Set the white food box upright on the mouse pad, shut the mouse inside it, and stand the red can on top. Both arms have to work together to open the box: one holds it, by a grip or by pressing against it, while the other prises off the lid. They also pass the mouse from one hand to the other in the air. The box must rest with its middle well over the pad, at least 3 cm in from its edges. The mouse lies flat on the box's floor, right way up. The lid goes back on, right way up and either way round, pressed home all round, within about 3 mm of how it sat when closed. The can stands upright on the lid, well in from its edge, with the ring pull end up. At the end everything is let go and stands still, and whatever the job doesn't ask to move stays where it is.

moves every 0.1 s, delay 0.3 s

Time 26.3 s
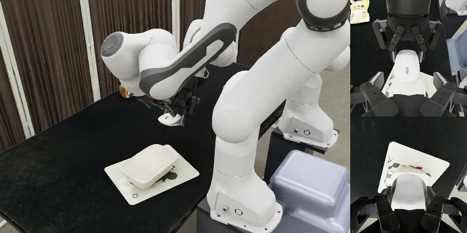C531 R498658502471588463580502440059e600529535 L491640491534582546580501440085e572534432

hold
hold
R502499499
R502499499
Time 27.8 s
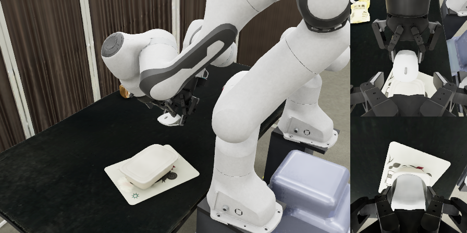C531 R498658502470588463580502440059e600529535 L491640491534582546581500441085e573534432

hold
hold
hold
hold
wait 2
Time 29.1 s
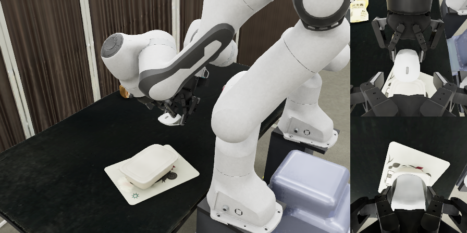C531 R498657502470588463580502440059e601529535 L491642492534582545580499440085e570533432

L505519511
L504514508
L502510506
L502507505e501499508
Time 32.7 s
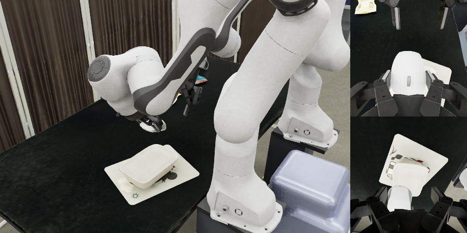C531 R499648503467586460585509449074e608527540 L478651485531580551582505443057e552528439

R514517522514473527493 L418542465507506488490
R514516523515472528488 L417541466508505488490
R514517524515471529493 L417539467509505489490
R515517523515470530489 L418538467509505489490
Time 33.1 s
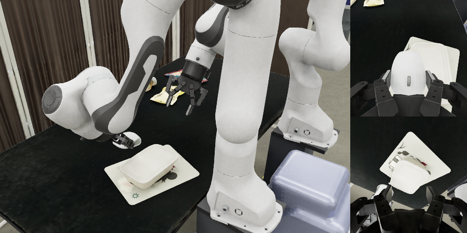C531 R502649505459579455590530470058e610527543 L457660474538574555580503441057e519530444

R516517521514469530493 L420538467509505490490
R516516521513469530488 L434539473507504491490
R516516522513469530493 L447541479505504492490
R516516523512471529488 L467539489503503493490
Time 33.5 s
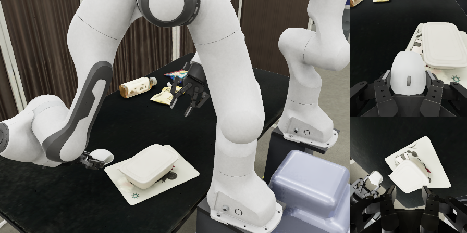C531 R503651507451573452584555497044e610527544 L435671465544566560579503439057e491544445

R517517521512473526493 L481536496502503495490
R514521515510478522491 L490526499501503496490
R511526510508482519500 L494517500501502496490
R504535502505488513500 L495507499500502497490
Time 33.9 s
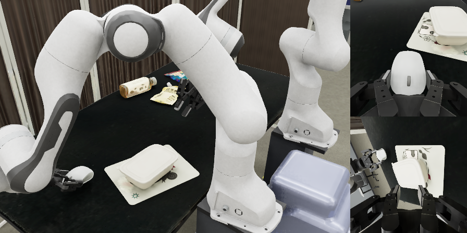C531 R505652510447562442559576527030e609527546 L421683458548561563578502438057e474561442

R498544497503493508500 L496501498
R493550495502497504500 L496498497
R489553494501499502500 L497498497
R489548497 L498496497500501498524
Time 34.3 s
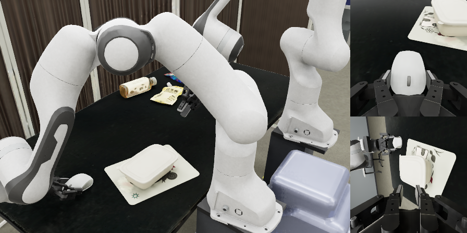C531 R506654509446552434536585538024e606528545 L419690459550560563578501437057e470567442

R491543499503501500500 L498495497500501498524
R496535503504501499500 L498483496500501498524
R500527506504501499500 L498472495499501498517
R503522508504501498500 L504461493499501497508
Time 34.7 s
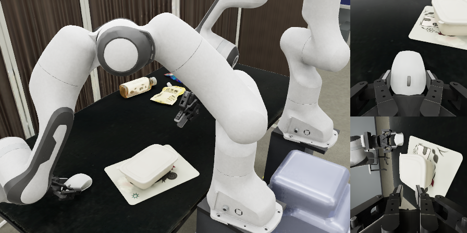C531 R503662505444547431531588535024e595530538 L419690459550560563577502437060e469568442

R504518508504501498500 L512452489499501497500
R505517508504501498500 L531458484499501496500
R505517508504501498500 L550467480499500495500
R505517508504501498500 L568479478500500494500
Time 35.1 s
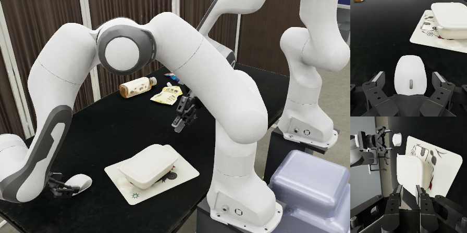C531 R501665504444547431530588536024e589532534 L418686459550559564577503437081e470567441

R504513507503501498500 L580486478502501494500
R503508505 L582490480502501494500
R501502503 L580491481502501495500
R500499502 L565491485501502497500
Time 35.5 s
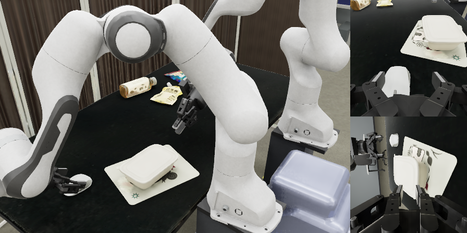C531 R502668505444549432531587537024e588533533 L427677454551555565578502437081e475559439

R499497501 L551491488
R499497501 L532492492
R499497501 L520492495497502500500
R500497500 L512493496497502500500
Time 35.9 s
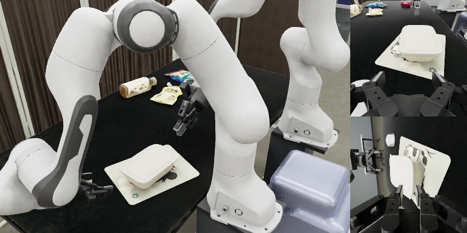C531 R502670506445550433532587538024e587534533 L447677449554549569578501437081e480553437

R500497500 L509495495497502500500
R500497500 L509496495496502500500
R500497500 L509496495496502500500
R501497500 L508496496497502500500
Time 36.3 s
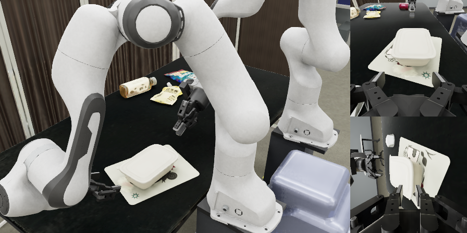C531 R502670506445550434532586539024e587534533 L451676448554548569578502438081e483551437

R501498500 L505496498
L502498499
hold
R502501500
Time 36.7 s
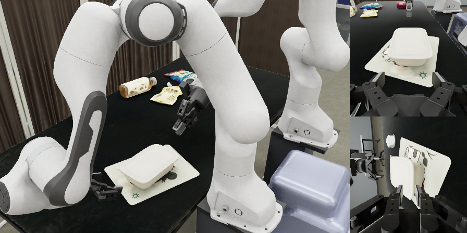C531 R502670506444550434532587539024e587534533 L453675447555550567577501436081e484549437

R502501500 L500502501
R502501500
R502501500
hold
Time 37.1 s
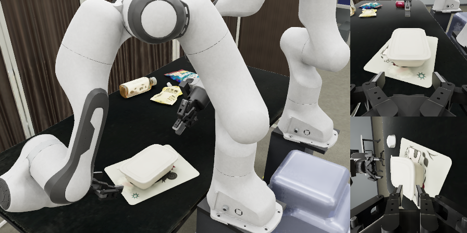C531 R502669506444550434532587538024e587533533 L453674447555550567577501436081e485548437

hold
hold
hold
hold
